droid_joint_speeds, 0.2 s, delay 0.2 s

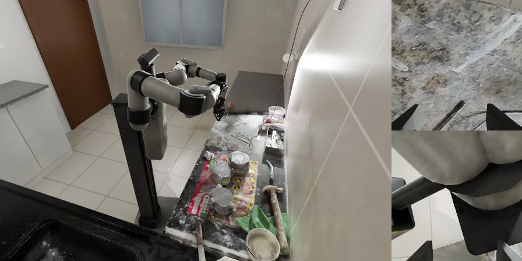R joints -84 26 -76 -115 102 39 5, 334 172 248, -3 67 -74, 92 -28 -28, 40. L joints -14 84 -7 -136 -15 -57 -85, 366 225 144, -1 1 -100, 0 100 1, 42. Torso joints 680. Base. Camera 347 -893 803, -9 82 -56, 99 11 0

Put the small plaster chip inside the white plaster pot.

[0.00, 0.00, 0.00, 0.00, 0.00, 0.00, 0.00, 0.56, 0.00, 0.00, 0.00, 0.00, 0.00, 0.00, 0.00, 0.53, 0.000, 0.048, -0.009, 0.01]
